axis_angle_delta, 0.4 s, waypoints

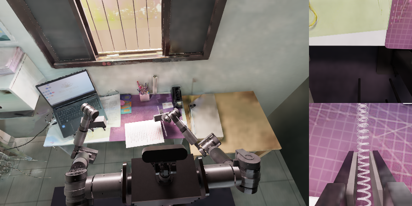R 595 -50 18, 59 10 -80, 16 -99 0, 9. L 449 425 125, 0 0 -100, -1 -100 0, 80. Camera -159 38 1314, 56 -3 -83, -8 -100 -2

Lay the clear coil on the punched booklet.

right position: 0.0 0.1 0.0; rotation: 0.26 0.89 0.38 0.5; gripper: 0.6
left position: 0.0 0.0 0.0
